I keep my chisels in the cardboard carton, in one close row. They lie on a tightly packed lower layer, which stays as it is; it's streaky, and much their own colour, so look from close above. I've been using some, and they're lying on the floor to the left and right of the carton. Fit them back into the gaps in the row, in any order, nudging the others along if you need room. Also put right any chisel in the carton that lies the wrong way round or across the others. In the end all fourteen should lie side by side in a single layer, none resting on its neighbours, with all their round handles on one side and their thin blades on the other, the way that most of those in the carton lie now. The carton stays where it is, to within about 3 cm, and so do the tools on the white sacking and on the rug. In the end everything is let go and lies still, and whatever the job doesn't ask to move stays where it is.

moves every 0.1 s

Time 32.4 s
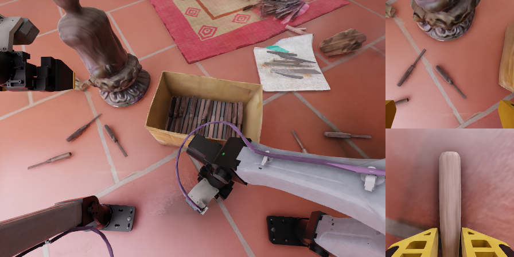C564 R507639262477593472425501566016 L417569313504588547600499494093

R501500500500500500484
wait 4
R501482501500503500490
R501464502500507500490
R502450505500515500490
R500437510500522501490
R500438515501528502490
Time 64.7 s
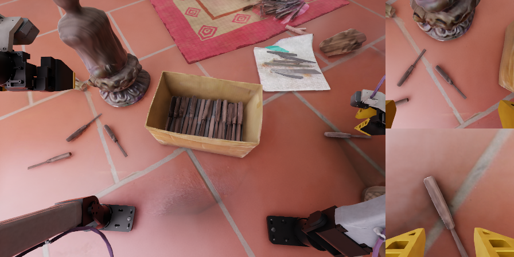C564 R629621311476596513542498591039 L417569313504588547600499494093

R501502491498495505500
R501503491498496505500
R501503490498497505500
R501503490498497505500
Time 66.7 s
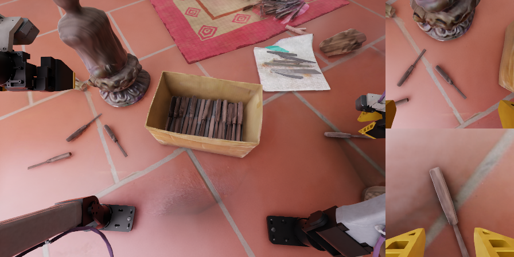C564 R631622309471595510536501593039 L417569313504588547600499494093

hold
hold
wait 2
R501513500
R502524500
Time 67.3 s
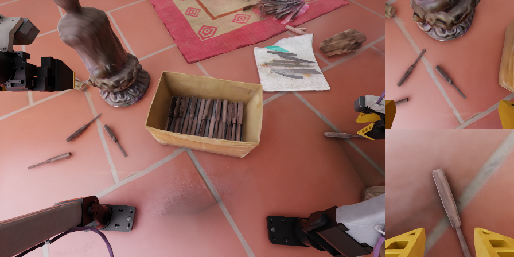C564 R630624308470595509536503593039 L417569313504588547600499494093

R504523501
R507523505502500497500
R509521507503500496500
R508521506503500497500
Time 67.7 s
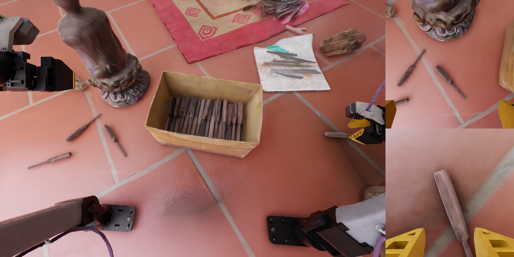C564 R629630307469595508536504593039 L417569313504588547600499494093

R508520506502500497500
R508517506502500497500
R508514506502500497500
R507511505502500497500
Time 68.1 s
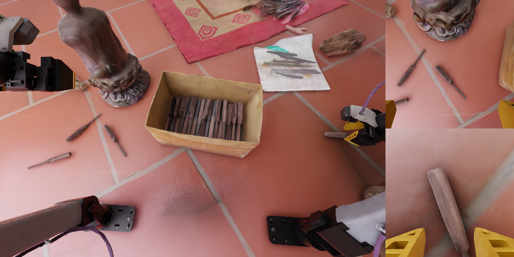C564 R630635307469595508536504593039 L417569313504588547600499494093

R506510504502500497500
R506510504502500497500
R506510504
R507510504
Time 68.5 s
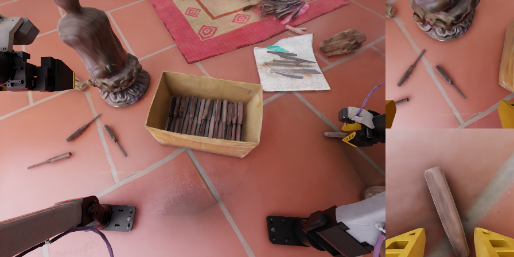C564 R630637307470595509536503593039 L417569313504588547600499494093

R506509504
R506507504
R506504504
R505503503
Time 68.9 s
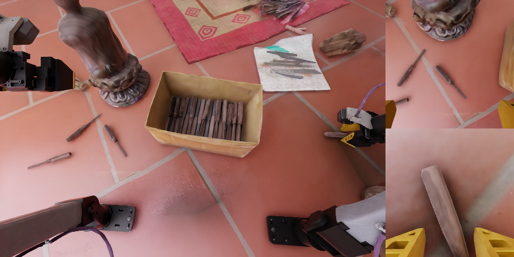C564 R630638307470595509536502593039 L417569313504588547600499494093

R505503503
R505503503
R505503502
R503502501
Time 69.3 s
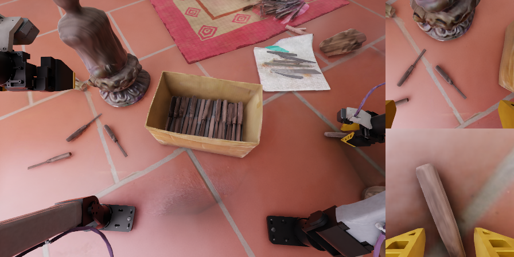C564 R631639308471595510536501593039 L417569313504588547600499494093

R502501500
R502501500
hold
R501500499499500500460
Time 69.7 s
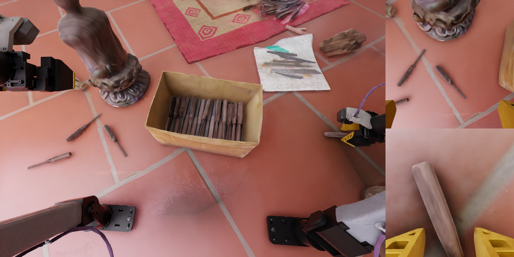C564 R631639308471595511536501593029 L417569313504588547600499494093

R501500499499500500460
R501500499499500500482
R500499499499500500484
R501499499499500500484
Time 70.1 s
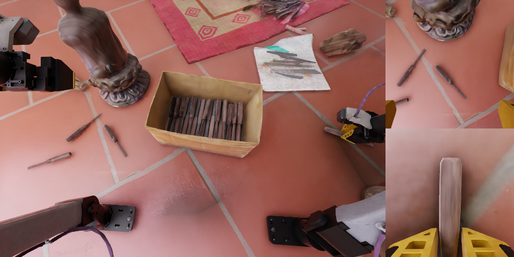C564 R631639308471595510536501593017 L417569313504588547600499494093

R500499499499500500484
R500499499
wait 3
R498483500499502500490
R495466500500503500490
R477454504501510501490
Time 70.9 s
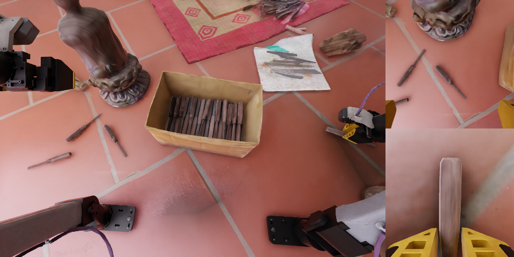C564 R631637308471595508537503593017 L417569313504588547600499494093

R459446507502516500490
R449445509503518500490
R444452510503518501490
R448463508503520503490
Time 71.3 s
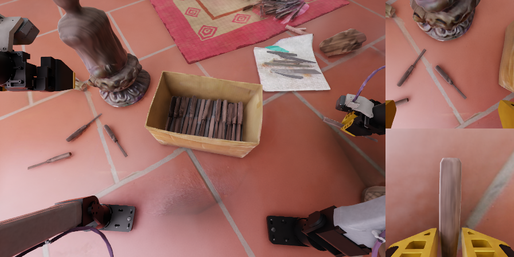C564 R619624310475596512548502587017 L417569313504588547600499494093

R463477505503517504490
R463476506504517503490
R461473509505517502490
R454468511507518502490
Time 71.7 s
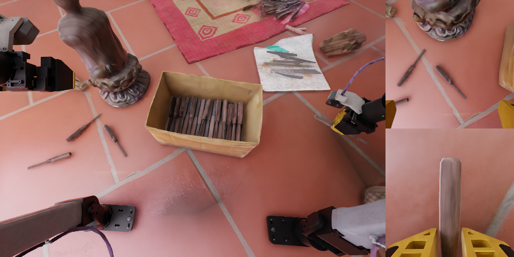C564 R608621310475596512560506580017 L417569313504588547600499494093

R464471512508514501490
R466472511508515501490
R464473512507517502490
R457471512507518502490
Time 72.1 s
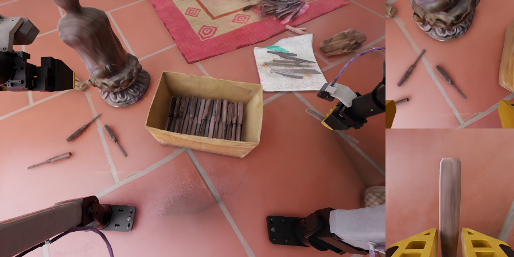C564 R598615312477596515569505572017 L417569313504588547600499494093

R466474511508514501490
R468474510508515501490
R467475509508517501490
R461472510508519500490
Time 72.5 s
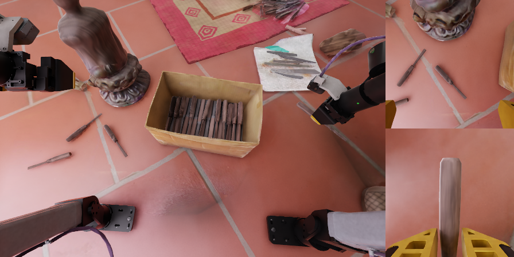C564 R589611313479596517576505565017 L417569313504588547600499494093

R468475510508514500490
R470473510509516500490
R469473511508518500490
R462468512509519500490
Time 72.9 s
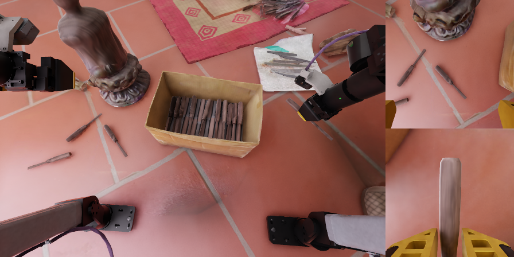C564 R576607314483597518584505554017 L417569313504588547600499494093

R469469512510515500490
R472464514511517501490
R471462513511518501490
R463460513511519501490
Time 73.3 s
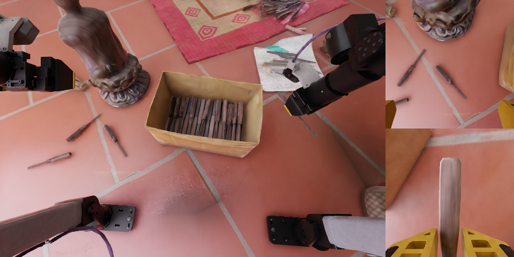C564 R566602316487597521590502544017 L417569313504588547600499494093

R469466510511515501490
R471467510510516502490
R470467510509518502490
R463464513510520501490
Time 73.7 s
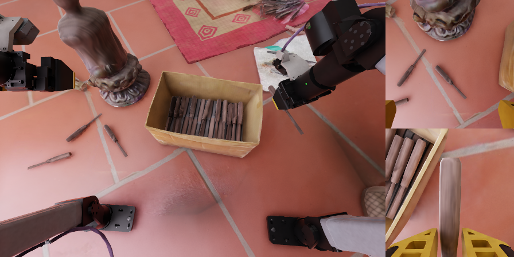C564 R558597317490597524594501535017 L417569313504588547600499494093

R468473511509515502490
R470480510507517502490
R469482510506519502490
R461477514507520502490
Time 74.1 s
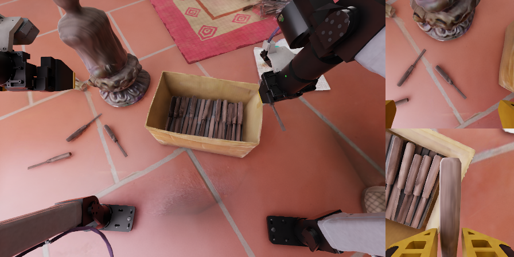C564 R546592319496596527598498522017 L417569313504588547600499494093

R467479512508515503490
R469483510507517502490
R468486510507518502490
R459487512508520502490
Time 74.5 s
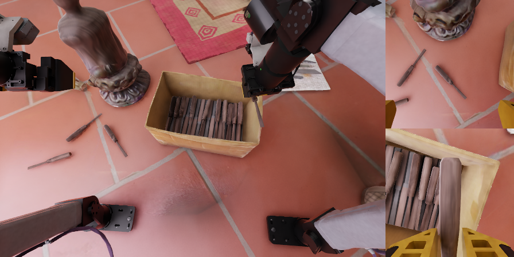C564 R535590322500596529599497510017 L417569313504588547600499494093

R467489509508515503490
R472498508507515503490
R474506509507515502490
R468513512508515502490
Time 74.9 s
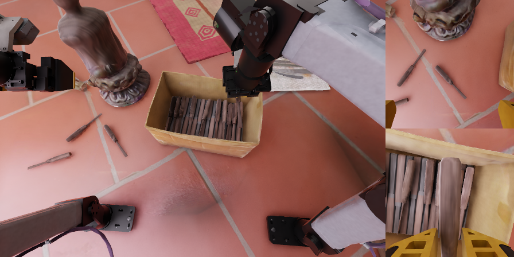C564 R526593322505596529600495499017 L417569313504588547600499494093

R464521511508512503490
R467524513509510504490
R472524515511510505490
R479519514510508504490
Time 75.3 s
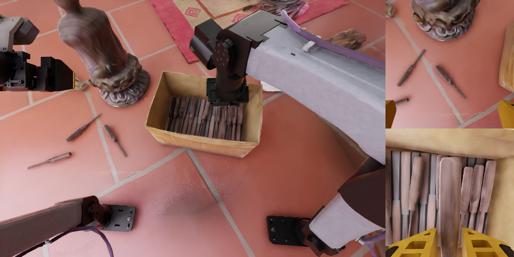C564 R519602322509596528599493493017 L417569313504588547600499494093

R480517513509506504490
R482514513510505505490
R484514512509504505490
R485513511508504504490
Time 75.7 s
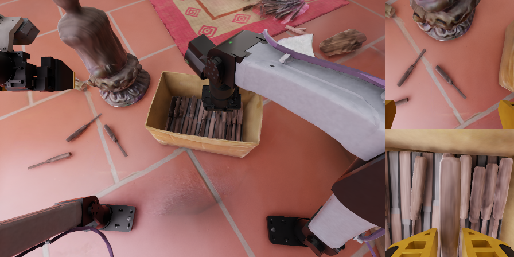C564 R516609323510595529599493489017 L417569313504588547600499494093

R484509511508503504490
R485507510508503504490
R486506509508503504490
R487505508508503503490
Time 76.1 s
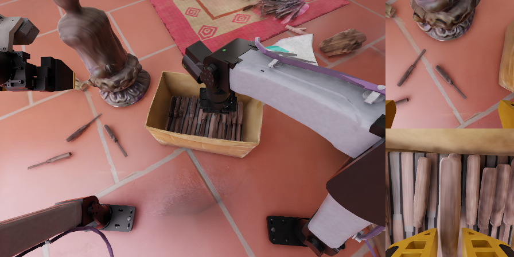C564 R514613324509595530599494488017 L417569313504588547600499494093

R488505508507502503490
R488506508507502503490
R489504507507502503490
R490501507507502503490
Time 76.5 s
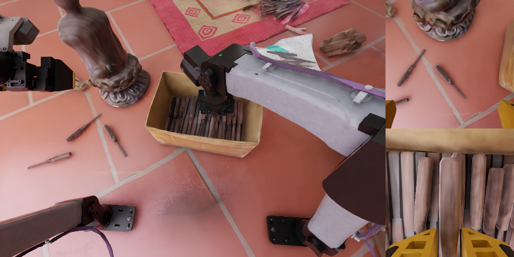C564 R513616324510595530599494487017 L417569313504588547600499494093

R490498507507502503490
R491497507507502503490
R491497507507502503490
R491497507507502503490
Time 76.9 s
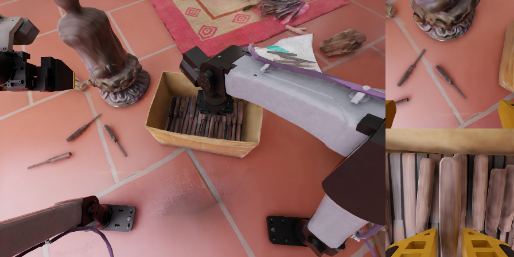C564 R513616324510595531599494486017 L417569313504588547600499494093

R492497506506501503490
R495496505504501503490
R498495504503501502490
R499495502
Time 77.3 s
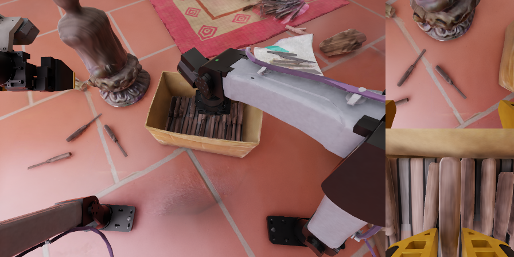C564 R511616326508594535599497485017 L417569313504588547600499494093

R500495501
R501496500
R501496499
R501496499
R501496499
R501496499
R501496499
R500496499
R500496499
R500497499
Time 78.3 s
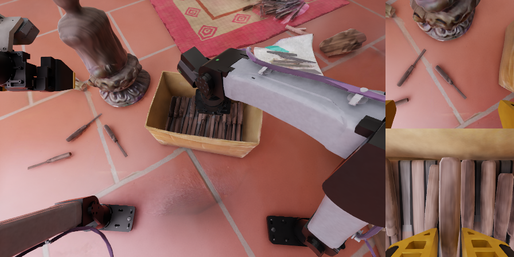C564 R511616326508593535599497485017 L417569313504588547600499494093

R500498499
hold
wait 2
R500506499
R500509499
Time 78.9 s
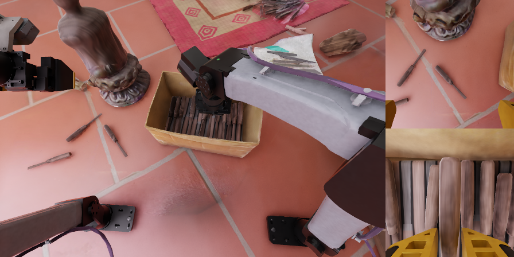C564 R511615326508593536599498485017 L417569313504588547600499494093

R500512500
R498511502
R497509504
R496509504
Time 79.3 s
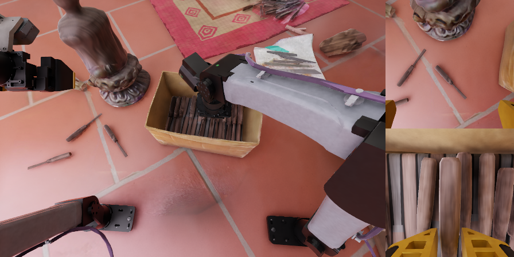C564 R512619324509594534599496485017 L417569313504588547600499494093

R496509505
R496509505
R496507504
R497505504
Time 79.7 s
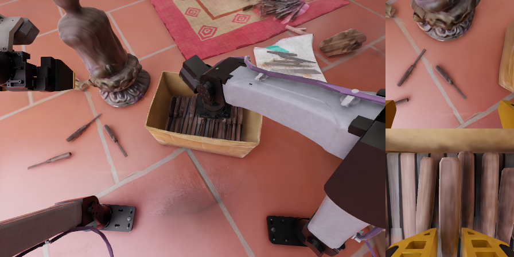C564 R512620325509593534599497485017 L417569313504588547600499494093

R497504504
R497504503
R497504503
R498504503500500501514
